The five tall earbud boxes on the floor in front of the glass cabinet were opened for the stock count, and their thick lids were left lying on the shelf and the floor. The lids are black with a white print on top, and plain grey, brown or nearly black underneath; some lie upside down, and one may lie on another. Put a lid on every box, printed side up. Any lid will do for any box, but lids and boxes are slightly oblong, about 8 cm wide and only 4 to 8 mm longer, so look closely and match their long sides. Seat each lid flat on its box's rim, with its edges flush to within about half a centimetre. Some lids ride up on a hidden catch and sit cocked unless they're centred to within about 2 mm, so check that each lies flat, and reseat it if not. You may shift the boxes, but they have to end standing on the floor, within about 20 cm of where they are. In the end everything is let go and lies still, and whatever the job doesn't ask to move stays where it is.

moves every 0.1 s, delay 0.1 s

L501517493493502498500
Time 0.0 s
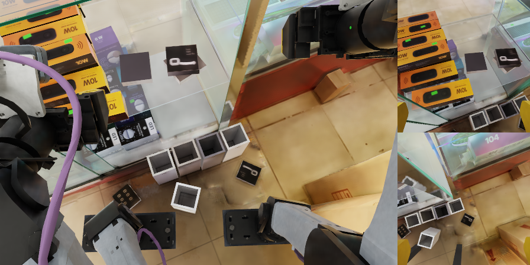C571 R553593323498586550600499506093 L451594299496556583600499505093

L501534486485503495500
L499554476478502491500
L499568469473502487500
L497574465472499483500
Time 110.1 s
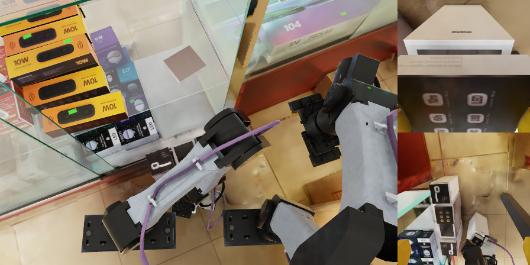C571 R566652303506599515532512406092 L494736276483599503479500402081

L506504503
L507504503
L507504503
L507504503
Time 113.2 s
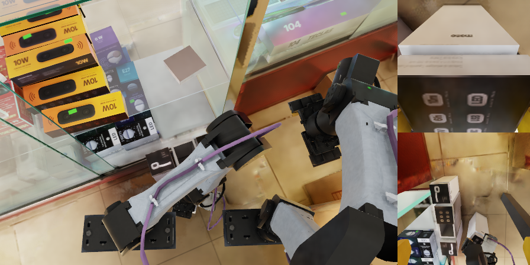C571 R566652303506599515532512406092 L494738276482598503479500402081

L505501502
L505501502
L505501502
L505501502
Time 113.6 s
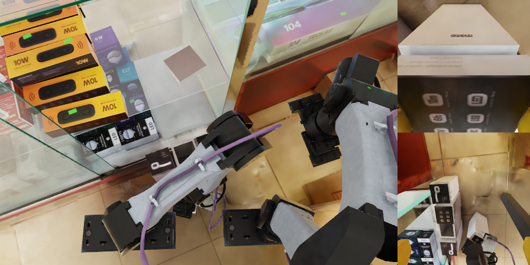C571 R566652303506599515532512406092 L494738276481598503480499402081

L505501502
L505501502
L505501502
L505501502
L505501502
L505501502
L505501502
L505501502
L505501502
L511496507502500496490
L517490512503500494490
L515488511503500494490
L515485511504500494490
L512484508503500495490
L506484505502500496490
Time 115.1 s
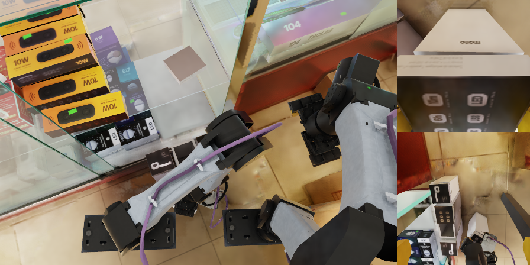C571 R566652303506599515532512406092 L496737277484599505480501402081

L504487503501500497490
L503490502
L498497499500500500490
L491503494498500502490
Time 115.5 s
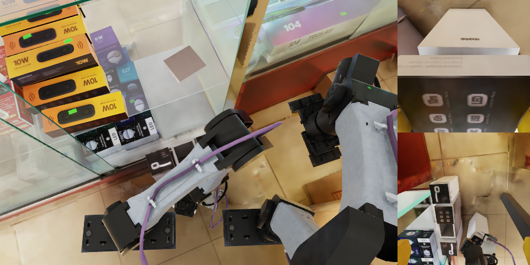C571 R566652303506599515532512406092 L496736277484599505480501402081

L493504496
L495505497
L501504501500500499490
L504503503
L502502502
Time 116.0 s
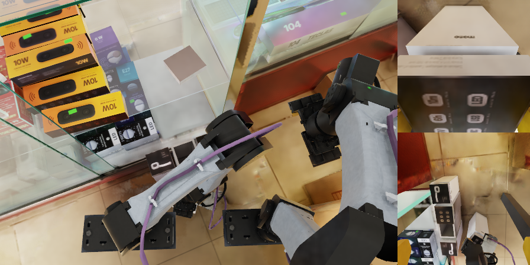C571 R566652303506599515532512406092 L495737276482598504480500402081

L503501503
L502500502
hold
hold
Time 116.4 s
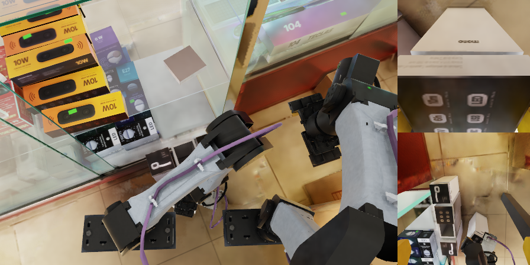C571 R566652303506599515532512406092 L495738277483598504480500402081

hold
L498494498
L498489496500501499490
L498492496
L500495499
L508500504
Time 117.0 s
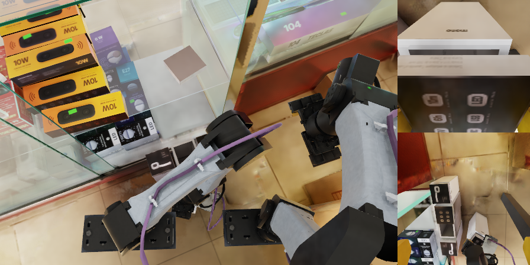C571 R566652303506599515532512406092 L493737275481598503480499402081

L509503505501501498490
L509504505
L507505504
L501503499
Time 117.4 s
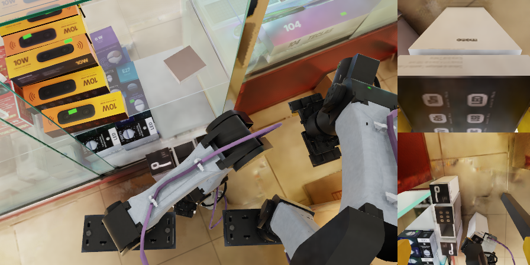C571 R566652303506599515532512406092 L495738277483598504480501402081

L498502498
L499500498
hold
hold
L500499499
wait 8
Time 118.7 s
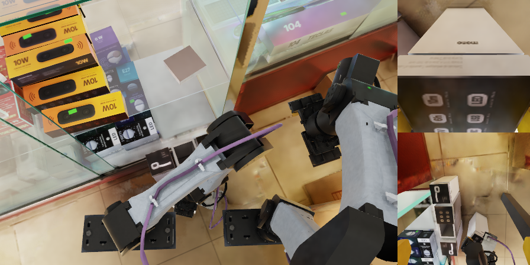C571 R566652303506599515532512406092 L495738277483598504479500402081

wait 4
L501501500
L502503500
L502504501
L501504501
L501504500
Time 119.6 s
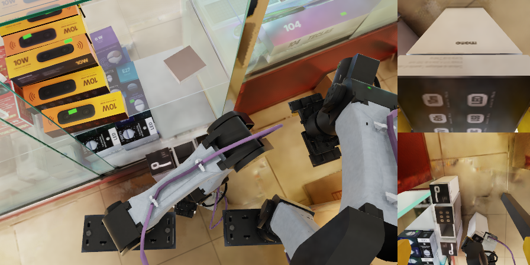C571 R566652303506599515532512406092 L496738277483598504478500402081

L499504500
L499504500
L499504500
L500503500
L501502500
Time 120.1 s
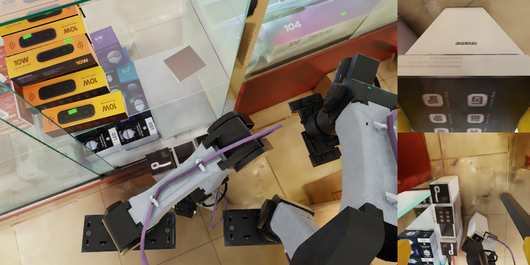C571 R566652303506599515532512406092 L495739277482598504478500402081

hold
hold
L501501501500499499514
L501500501500499499514
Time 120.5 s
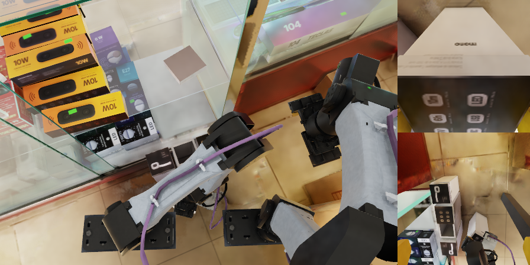C571 R566652303506599515532512406092 L495739276482598504478500402081

L501500501500499499511
hold
hold
hold
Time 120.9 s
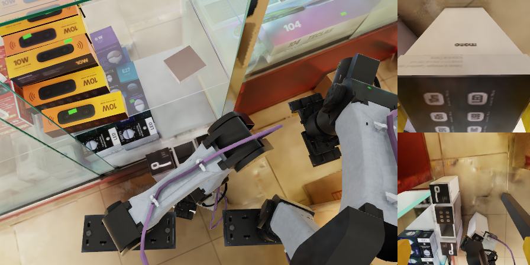C571 R566652303506599515532512406092 L495739277482598504478500402093

L501498500
L502496501501500499500
L504494503
L506493504502500498500
L505492504
L504490503
L503488503
L503487503
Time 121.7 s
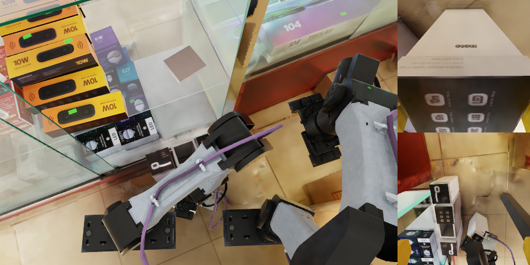C571 R566652303506599515532512406092 L495739276483598504478500402093

L505487504502499498500
L505487505502499497500
L504487504502500498500
L504487503
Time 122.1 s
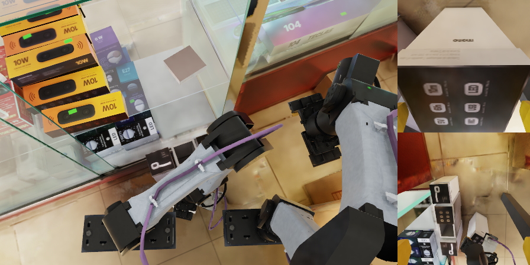C571 R566652303506599515532512406092 L495737276483598504478500402093

L501487500500499499500
L498486498499499500500
L498476498496494501500
L498466498493489502500
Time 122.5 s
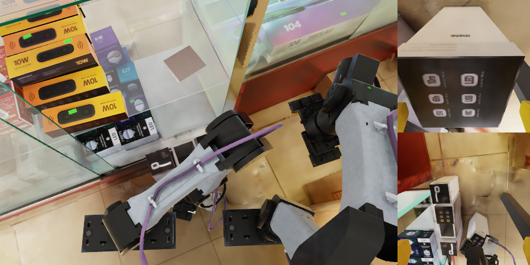C571 R566652303506599515532512406092 L494735275483598503478499402093

L502456502491483501500
L501451502490479501500
L500442500487475500500
L498435497484473499500
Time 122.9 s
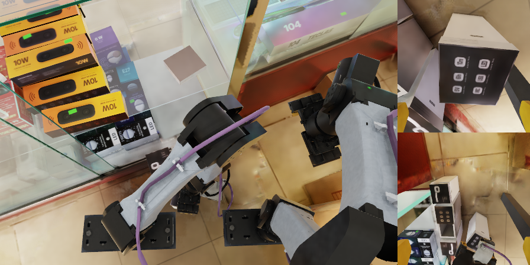C571 R566652303506599515532512406092 L499724280488599497493496400093

L501427500483470495500
L504423502483468492500
L506417507484466486500
L511413516486466481500
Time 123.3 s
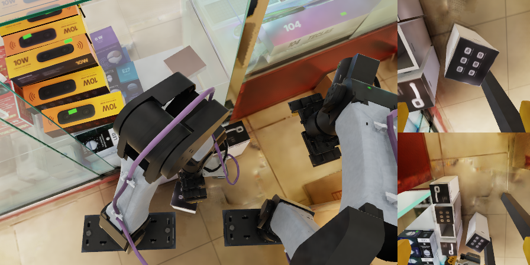C571 R566652303506599515532512406092 L501703286501599486522486404093

L511411530493468477500
L510413539499471474500
L504422547507477475500
L499431555513482477500
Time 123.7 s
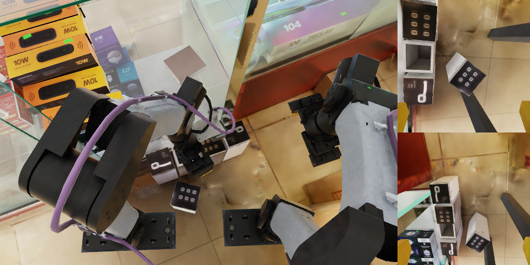C571 R566652303506599515532512406092 L503677300530595492548478415093

L492448562517487482500
L487461569520490485500
L483465576526493488500
L481464585532495490500
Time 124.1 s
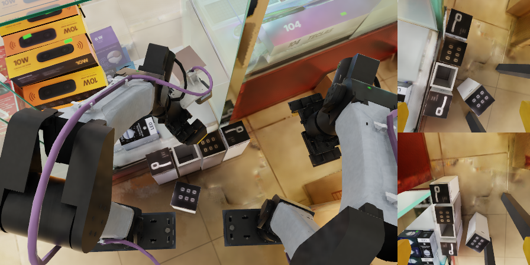C571 R566652303506599515532512406092 L498663318544589512560481422093

L479464587535497492500
L476463587536497494500
L481470572530499496500
L486475557524500498500
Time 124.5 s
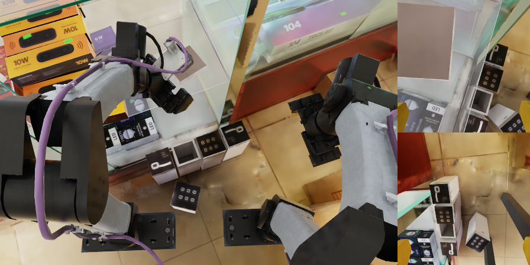C571 R566652303506599515532512406092 L489658340547580537566496425093

L495480539517502498500
L499483528513502499500
L502485523510502499500
L503486522509502499500
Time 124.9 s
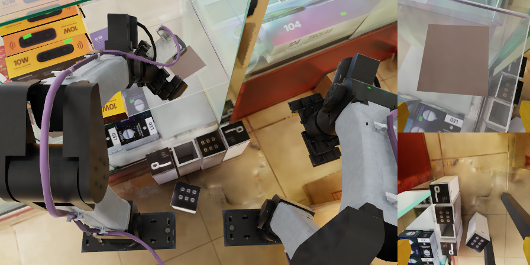C571 R566652303506599515532512406092 L487657348547576544566503425093

L505488522508503499500
L506489521507503499500
L506488519507503499500
L504486516508502498500
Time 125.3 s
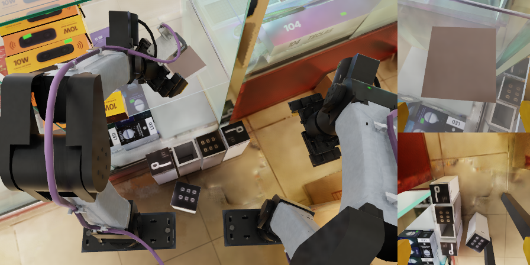C571 R566652303506599515532512406092 L487658351547577544566503425093

L504485514508502498500
L504485513508502498500
L504486513507502499500
L504486513507502499500
L503487512507502499500
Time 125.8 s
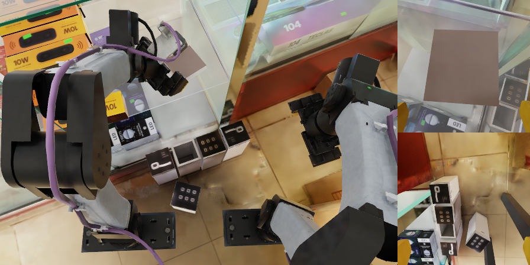C571 R566652303506599515532512406092 L487658352547576545565504424093

L503490508505501499500
L502494504503501499500
L501497502
L501497501
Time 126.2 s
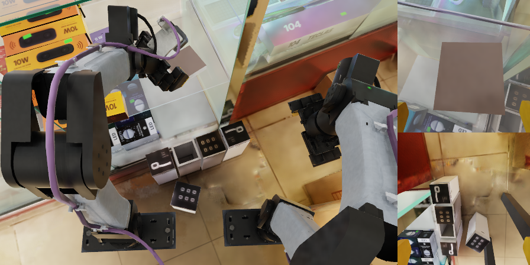C571 R566652303506599515532512406092 L488655354549573548565507424093

hold
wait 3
L504504501499501500500
L508508504498502500500
L513515506496503500500
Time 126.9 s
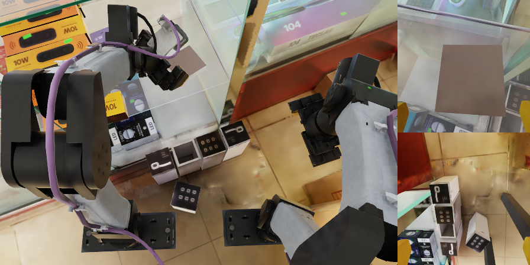C571 R566652303506599515532512406092 L488655355549573548564507424093

L516522507495503500500
L513525504494503501500
L509523502494502501500
L505519502495501501500
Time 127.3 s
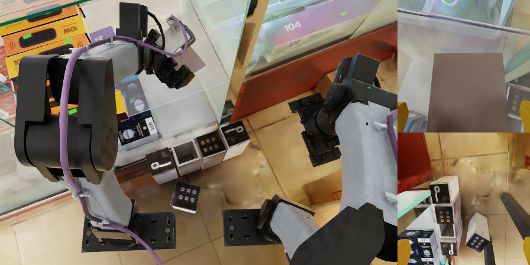C571 R566652303506599515532512406092 L492659358551574544561505421093

L504518501496501501500
L504518499496501501500
L504518498495501501500
L504517499496501501500
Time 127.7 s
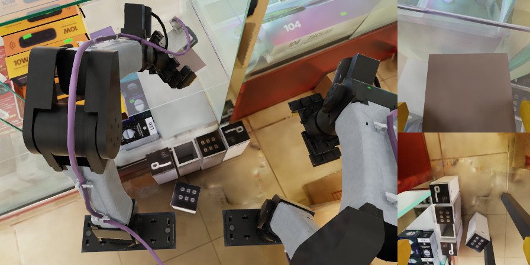C571 R566652303506599515532512406092 L493663359551575541560503420093

L504516499496501501500
L503514498497501501500
L502511497497501501500
L501509497
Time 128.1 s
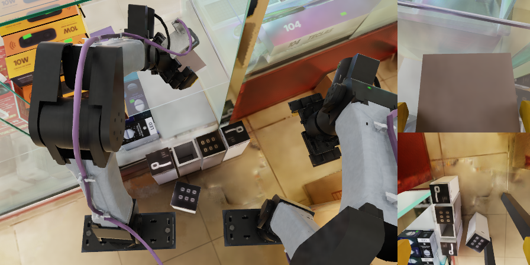C571 R566652303506599515532512406092 L494665359552576540560502420093

L501508498
L501508497
L500509496
L500508496
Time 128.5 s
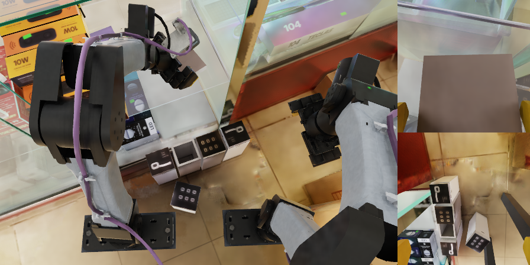C571 R566652303506599515532512406092 L494666360552576540559502420093

L500506496
L500504497
L500502497
L499502498
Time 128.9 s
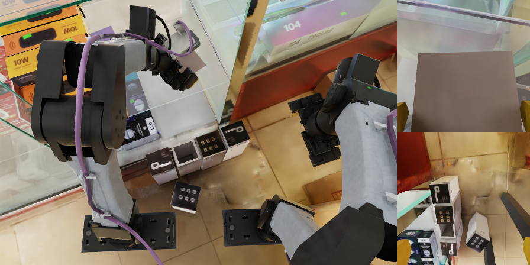C571 R566652303506599515532512406092 L495667359552576539559501419093

L499502498
L499502498
L499502498
L499502498
L499502498
L499502499
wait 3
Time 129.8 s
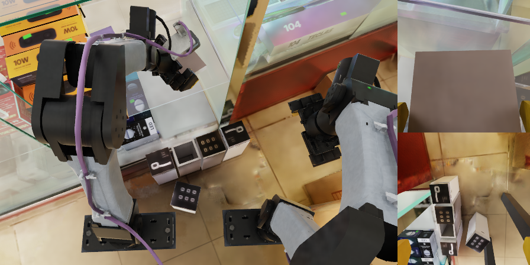C571 R566652303506599515532512406092 L495667359552577538559500419093

hold
hold
L499500500500500500470
L499500500500500500470
L499500500500500500483
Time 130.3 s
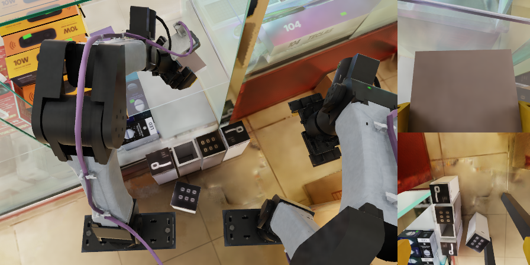C571 R566652303506599515532512406092 L495667359552577538559500419081

L499500500500500500483
L499500500500499500483
R487497506507505509500 L500488502503499500490
R474494511514509518500 L500476504506498499490
R458495514518515531500 L500472503506498499490
R447498514519519540500 L500468502506497498490
